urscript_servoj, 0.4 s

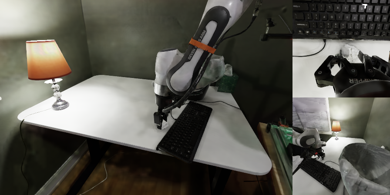R joints -3 30 1 -129 -3 160 3, 532 -15 19, 0 0 -100, 6 100 0, 57. Camera 342 520 442, 41 -79 -45, -89 -47 1
servoj([-0.0592, 0.5233, 0.0241, -2.2479, -0.0528, 2.7859, 0.0590])
rq_move(92)

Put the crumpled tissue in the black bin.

servoj([-0.0683, 0.3336, 0.0381, -2.2903, -0.0347, 2.6382, 0.0510])
rq_move(208)
